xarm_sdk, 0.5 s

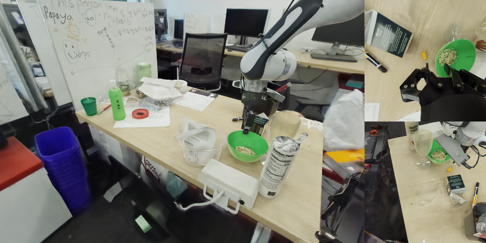R 570 -84 72, -13 18 -98, -60 77 22, 54. Camera 266 531 505, 64 -55 -53, -64 -77 2
arm.set_servo_cartesian([569.9, -83.5, 72.4, 167.3, 0.7, -141.9])
arm.set_gripper_position(506)

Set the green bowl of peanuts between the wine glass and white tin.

arm.set_servo_cartesian([571.0, -90.5, 179.2, 166.9, -0.1, -141.6])
arm.set_gripper_position(510)
